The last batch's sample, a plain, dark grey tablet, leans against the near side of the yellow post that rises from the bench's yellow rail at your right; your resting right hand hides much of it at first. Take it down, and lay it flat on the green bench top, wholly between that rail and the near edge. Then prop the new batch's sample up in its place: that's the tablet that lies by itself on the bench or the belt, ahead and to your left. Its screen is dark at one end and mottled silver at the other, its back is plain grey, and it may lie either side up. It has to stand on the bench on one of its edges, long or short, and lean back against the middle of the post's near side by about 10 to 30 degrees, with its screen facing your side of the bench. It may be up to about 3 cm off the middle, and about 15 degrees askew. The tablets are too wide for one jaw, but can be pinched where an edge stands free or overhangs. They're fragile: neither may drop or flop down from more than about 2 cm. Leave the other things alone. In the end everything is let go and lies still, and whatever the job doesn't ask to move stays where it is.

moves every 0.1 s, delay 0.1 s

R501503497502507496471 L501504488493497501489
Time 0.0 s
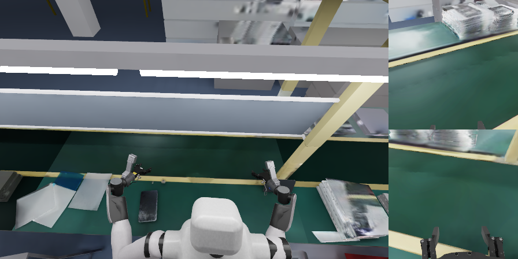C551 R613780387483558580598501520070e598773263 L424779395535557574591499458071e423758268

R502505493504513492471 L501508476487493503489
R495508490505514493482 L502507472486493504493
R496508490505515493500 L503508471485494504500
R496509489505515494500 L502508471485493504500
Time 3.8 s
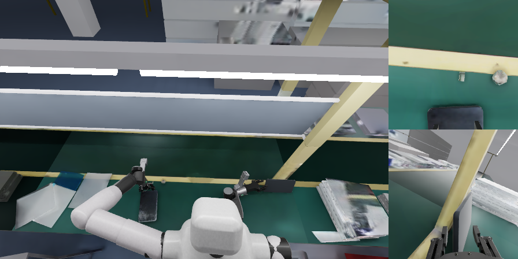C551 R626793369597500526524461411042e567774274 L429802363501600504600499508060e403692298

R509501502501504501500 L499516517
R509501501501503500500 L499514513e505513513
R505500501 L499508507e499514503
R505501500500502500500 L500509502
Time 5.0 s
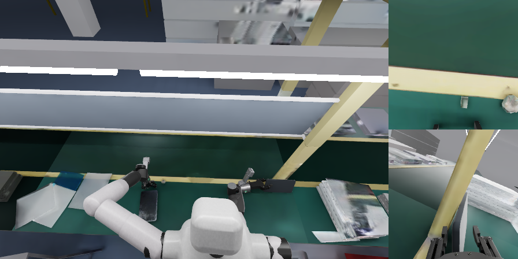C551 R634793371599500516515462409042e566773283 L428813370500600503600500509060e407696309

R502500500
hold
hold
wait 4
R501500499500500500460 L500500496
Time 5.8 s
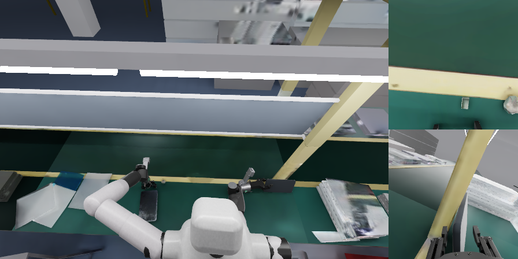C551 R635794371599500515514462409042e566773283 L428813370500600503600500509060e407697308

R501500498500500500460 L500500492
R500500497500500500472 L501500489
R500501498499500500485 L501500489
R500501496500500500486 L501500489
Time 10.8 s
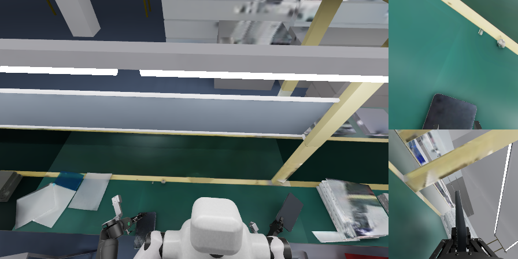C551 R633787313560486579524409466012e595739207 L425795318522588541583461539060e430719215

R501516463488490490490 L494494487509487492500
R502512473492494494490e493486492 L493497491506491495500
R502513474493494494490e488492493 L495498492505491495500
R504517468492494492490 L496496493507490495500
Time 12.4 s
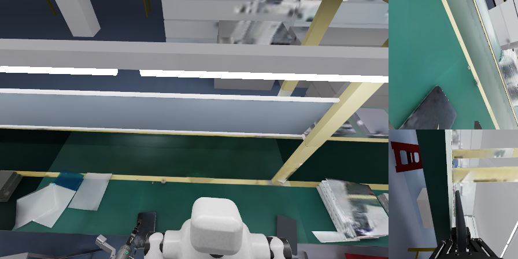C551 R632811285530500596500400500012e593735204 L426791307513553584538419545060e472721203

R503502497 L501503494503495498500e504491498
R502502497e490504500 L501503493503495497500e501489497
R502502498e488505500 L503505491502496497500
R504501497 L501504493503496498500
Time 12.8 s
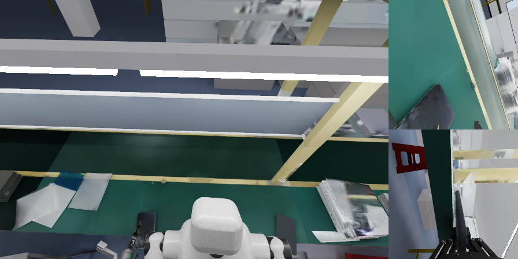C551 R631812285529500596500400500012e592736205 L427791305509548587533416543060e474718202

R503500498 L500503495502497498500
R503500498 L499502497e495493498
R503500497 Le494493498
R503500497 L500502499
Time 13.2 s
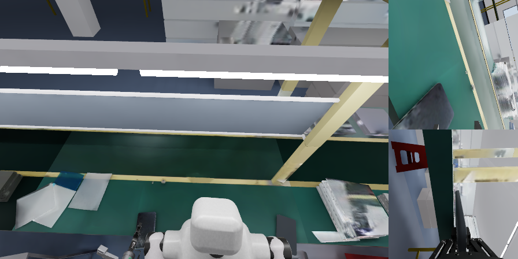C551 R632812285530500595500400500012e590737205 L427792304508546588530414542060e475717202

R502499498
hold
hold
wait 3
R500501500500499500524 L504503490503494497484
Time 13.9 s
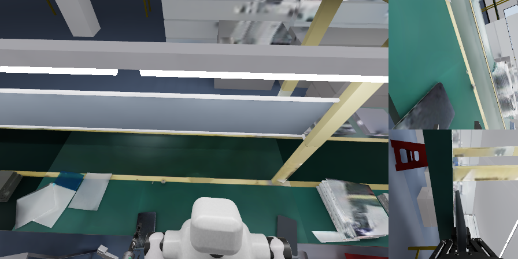C551 R633812284530500595500400500012e590737205 L427792304508546588530414542060e475716202

R500501500500499500524 L508507480507488494484
R500503501499500500519 L512512471508485491490
R499503501 L514514468508485490500e498476497
R496502489498500501500 L515515467507486491500e496481497
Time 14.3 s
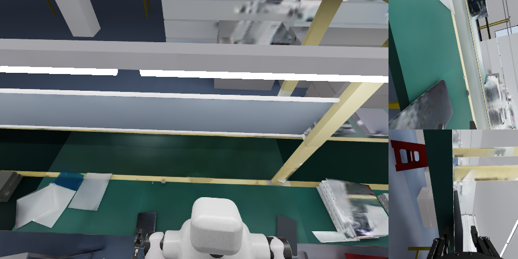C551 R633812284530500595500400500035e590737205 L430794297495535594516408535044e479713202

R492502478496500501500 L517516467506487491500
R491503475493499502500 L516516468507487492500
R493503478492499503500 L514517468507488493500e498504500
R495501486494500502500e491488494 L510513480504493496500e490503499
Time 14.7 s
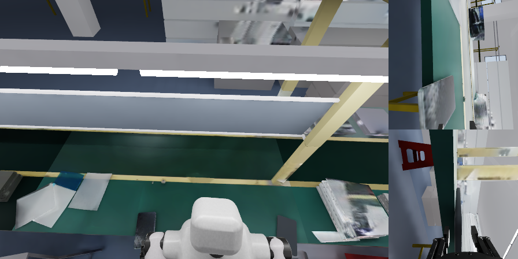C551 R631812277530506595502400506035e589732202 L435799284480525595500403526044e480710201

R500500493490500503500e492480491 L508516488504496498500
R505499497486500505500 L507519490508496499500
R507495497484500505500 L504524495509498500500e483535505
R506495498483499506500 L501524502509499501500e475537508
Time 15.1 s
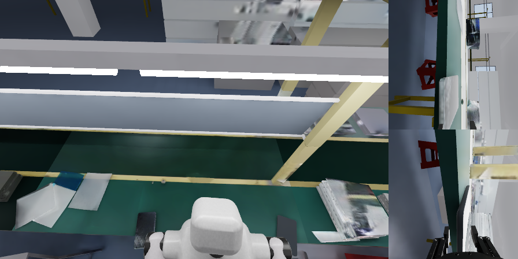C551 R632812275530523593507403522035e588723199 L438806278474517595496401516044e477717202

R506495499483499506500 L500517511507501501500
R506495499483499505500 L498510516506501500500
R506495500483499505500 L495502518506500501500
R506495500482499505500e465492497 L495501520505500501500e484513506
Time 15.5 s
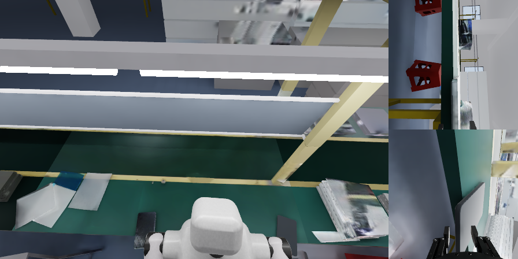C551 R634812275525552582516415549035e587709196 L437812283474506596498400506044e470729205

R510493501484500504500 L495500520505500501500e481512506
R511492503485500504500 L498500521505501501500
R509495510487500504500 L498500512
R508496516489500503500 L499499504
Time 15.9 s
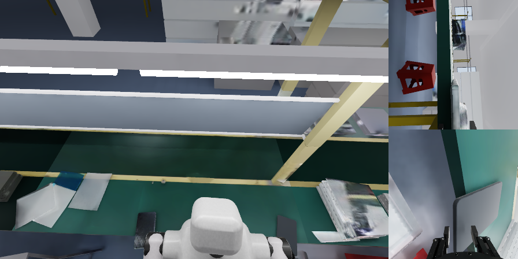C551 R638810276522569569522428566035e580707196 L436812290474500597500400500044e465733207

R506499520490499503500e506515501 Le491498500
R506498523492498503500e505523502 Le490498500
R508497527494499502500
R508498526493499502500
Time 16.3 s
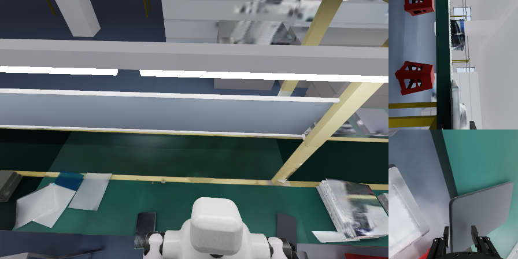C551 R640810282518580557525441576035e583712196 L435812290474500597500400500044e463733207

R506498525494499502500e514527506
R506498524495499501500e508532508
R507497525498500501500
R507498523498499501500
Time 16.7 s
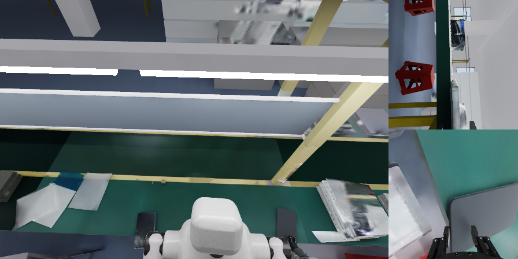C551 R643810290515586548527449582036e589721199 L435812290474500596500400500044e463733207

R506500521497499500500e514524510 Le493499500
R506500520497499500500e513526512 Le492499500
R503495511503500500500
R500492497507499498500
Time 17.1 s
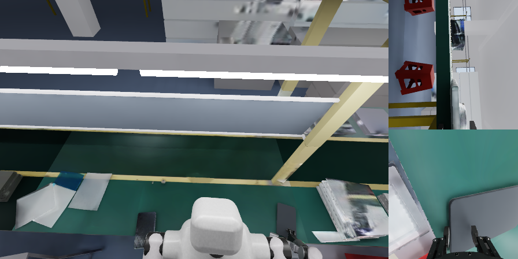C551 R644810298514588546526452584036e594728202 L435812290474500597500400499044e462733207

R498488489508500497500
R498485491508501497500e469494494
R499487493507501498500e474497497
R500489495506501498500
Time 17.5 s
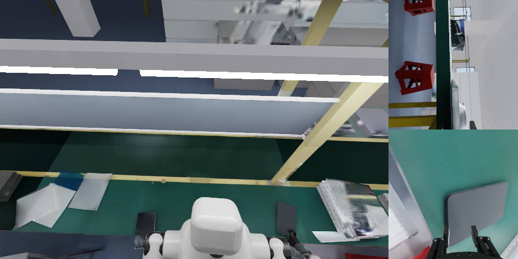C551 R644804296517581557524441577036e585726199 L435812290474500597500400499044e461733207

R501491496505501498500
R500493497504501499500
R500495497503500499500
R500495497502500499500
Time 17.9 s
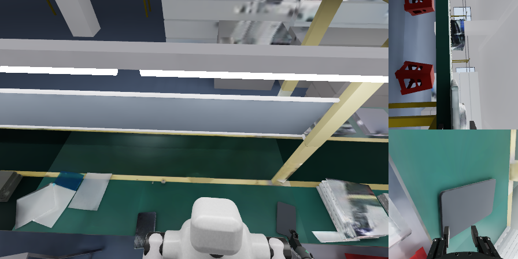C551 R644799296519575563523434571036e579725199 L435812290474500597500400499044e461733207

R500496497502500499500
R499495498503500499500
R500497497
R500500498
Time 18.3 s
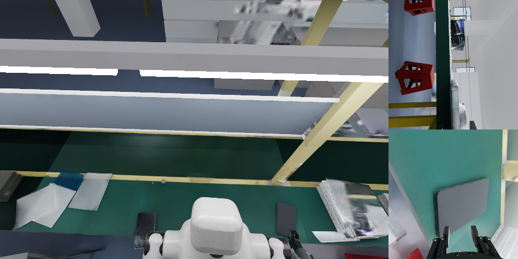C551 R644797296521572566522431569036e576724199 L435812290474500597500400499044e461733207

hold
hold
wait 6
R488499508504497501500 L500500500500500500460
R475498516508493502500 L500500500500500500460
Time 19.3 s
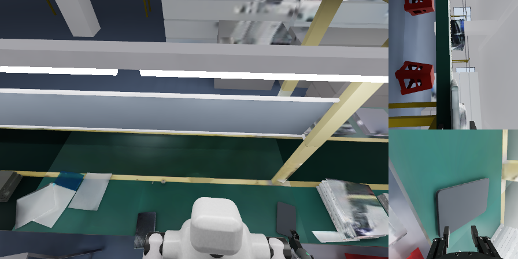C551 R643797296520572567521430569036e576724199 L435812290474500597500400499037e461733207

R469498520509492503500 L500500500500500500470
R480499513505496502500 L500500500500500500489
R480498514505495502500e505494498 L500500500500500500489
R473496519508493503500e508493497 L500500500500500500488
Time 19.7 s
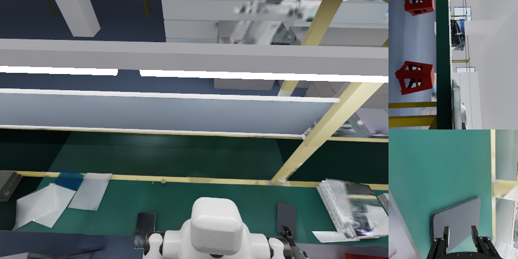C551 R633796302512565575518425563036e573725199 L435812290474500597500400500012e461733207

R467498519508491504500
R478499512505494502500
R480499514505495502500
R473497518507494503500e510499499
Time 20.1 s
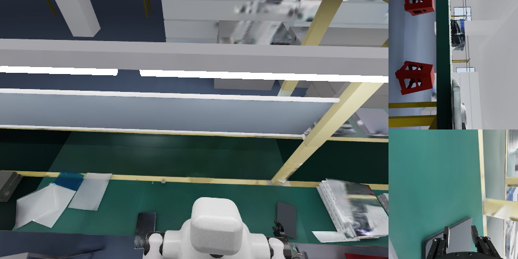C551 R622796309501558582514419557036e576724199 L435812290474500597500400500012e461733207

R469497521509492504500e514499499
R479499512505494502500
R480499512505495502500
R473496518507493502500
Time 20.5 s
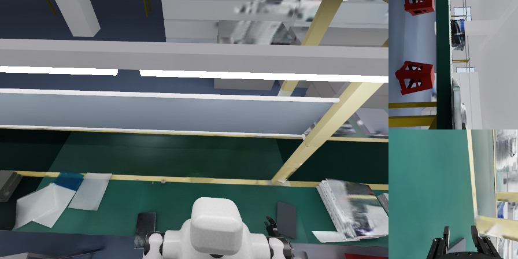C551 R613795314492551586513415551036e579725199 L435812290474500597500400500012e461733207

R469496521508492503500e518505502
R480497514505494502500e520499500
R478499511503493502500 L500493501
R472497515505492502500 L501485501
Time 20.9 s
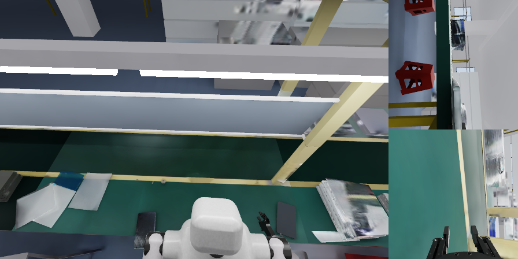C551 R603794321483543589511411545036e583727200 L436812290474500597500400500012e461732207

R467494520507491503500 L501481501
R480496513505494502500e516505503 L500488500
R480496513504494501500e518504503 L506489507500503499490
R472496514504492501500 L512487514500506499490
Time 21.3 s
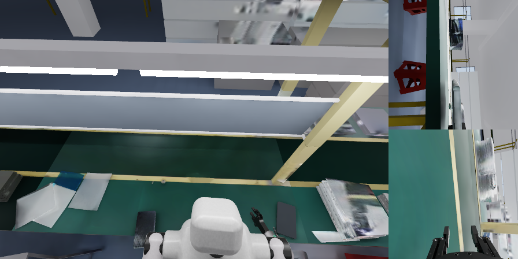C551 R592792327473536589509409540036e587731201 L436806291475500597499400500012e461727205

R467493519506491502500 L516484517500508499490
R479494514505494502500 L510490510500505499490
R479495513505495501500 L514490514501506498490
R472496516506494500500e509513509 L521489521500509497490
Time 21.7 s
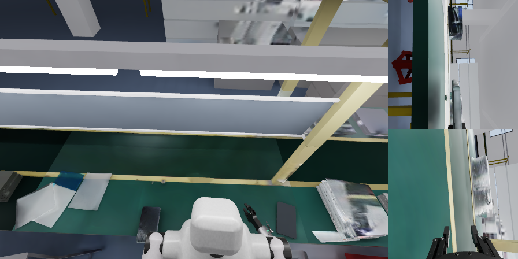C551 R582791332463530588507406535036e591736204 L441802296483501599498400501012e458724204

R468493519507493501500e510517511 L525485526500510497490
R479495512505495501500 L516490516500506498490
R480495513506497500500 L516489516501507498490
R472497516507496499500 L521489521500510498490
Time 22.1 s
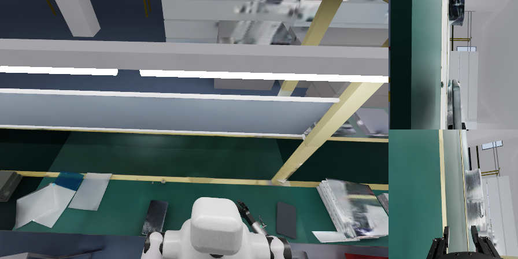C551 R571789337457523587504404528036e593741208 L449798304495502600495400502012e454722205

R468494519508495500500 L525485525501511497490
R480495513506497501500 L516490516501506498490
R480495513506498501500 L516491516501506499490e498502501
R473497516508498499500 L522490522500509498490
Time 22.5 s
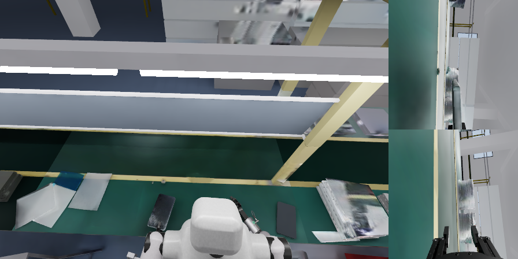C551 R561788343452516586502402519036e592748212 L457794312507502600492400503012e450721206

R468495519509497500500 L524485527501510498490
R479496513506498501500e505512512 L515489518501506499490
R480495513506498500500e506512513 L516491517502505500490
R472497514507496499500 L522493522501507501490
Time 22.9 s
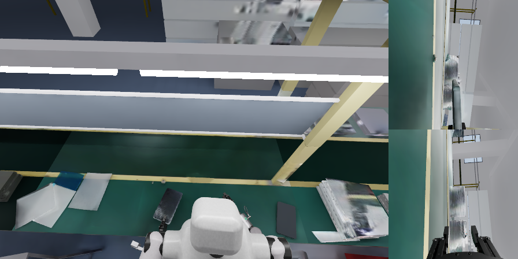C551 R551787349450507586501400509036e591754217 L464791320517503598491401504012e447723207

R468495518509496500500 L526490527502509500490
R479495513506498500500 L517492518502506500490
R492497506 L518494517502505501490e502513504
Re506501502 L524496522501506502490e503518506
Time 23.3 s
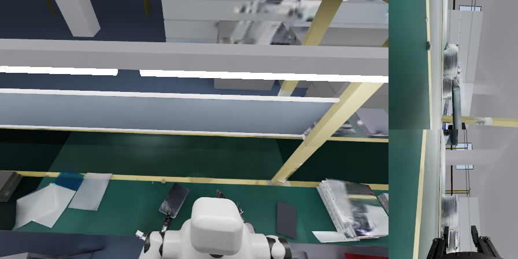C551 R541786353446500584500400500036e590759223 L473789328527502596493400505012e445728210

Re507500502 L527492528502506502490
L517493518503504501490
L518494517503505501490
L525498520501507502490
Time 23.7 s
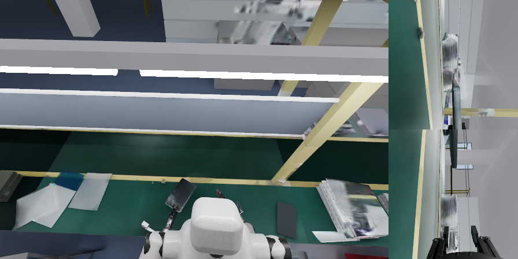C551 R541786354446500584500400500036e591759224 L481788336534502594496400504012e445734213

L529495525502508502490
L518493517503505501490
L519493516502506500490
L527496518501509500490
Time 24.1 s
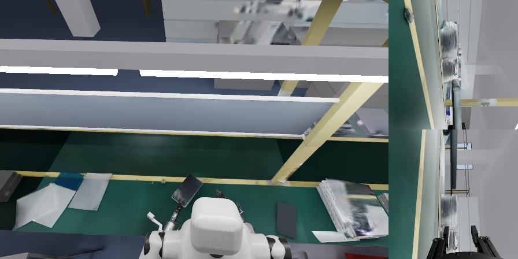C551 R541786354446500584500400500036e591759224 L490788343543502590499400503012e444742218

L531494522503510500490
L519496515502506500490
L519497514501506500490
L527498517501509500490
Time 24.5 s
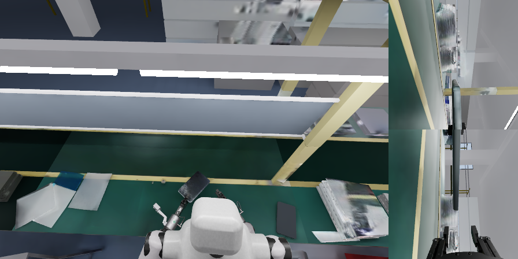C551 R541786354446500584500400500036e591759224 L500787350552502585500400502012e442749225

L529495520502510499490
L519496514502507499490
L516497511501506500490
L516498511500506500490
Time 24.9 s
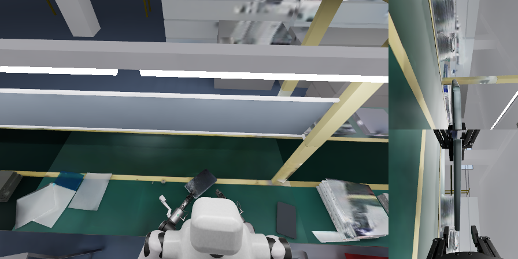C551 R541786354446500584500400500036e591759224 L509787356562501578500400501012e442756233

L515496511501505499490e506512513
L512497509501504500490e506510511
L510498507
L508498506501502499490
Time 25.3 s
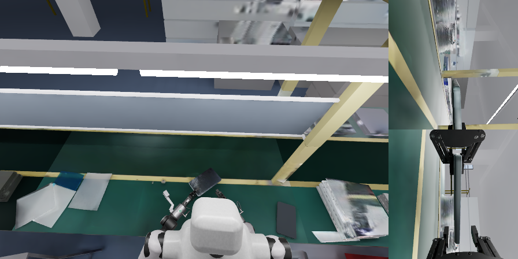C551 R541786354446500584500400500036e591759224 L514787359567501574500400501012e443760238

L507499505501503499490
L506498505
L506497504500502500490
L507498504
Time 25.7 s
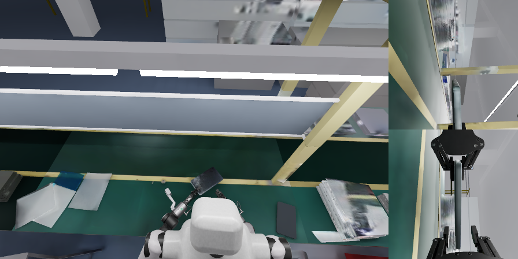C551 R541786354446500584500400500036e591759224 L517787361570500572500400500012e443762241

L505497504501502499490
L503498502
hold
hold
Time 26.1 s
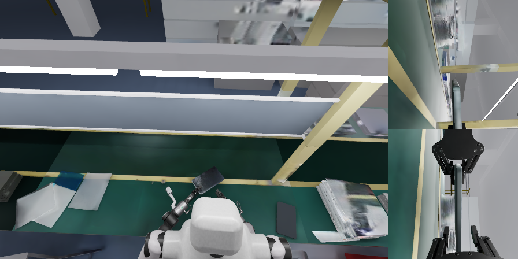C551 R541786354446500584500400500036e591759224 L518786362571500570500400500012e443763242

hold
hold
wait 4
R494500510
R489500519
